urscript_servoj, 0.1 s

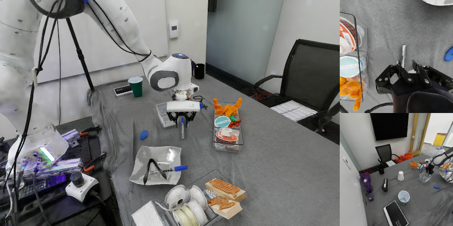R joints -15 34 4 -117 -3 151 -70, 578 -106 50, 0 1 -100, -87 50 1, 40. Camera 255 -726 608, 32 76 -57, 90 -43 -7
servoj([-0.2574, 0.5965, 0.0676, -2.0423, -0.0469, 2.6290, -1.2290])
rq_move(133)

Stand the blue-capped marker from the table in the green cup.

servoj([-0.2431, 0.6044, 0.0555, -2.0320, -0.0559, 2.6255, -1.2144])
rq_move(134)
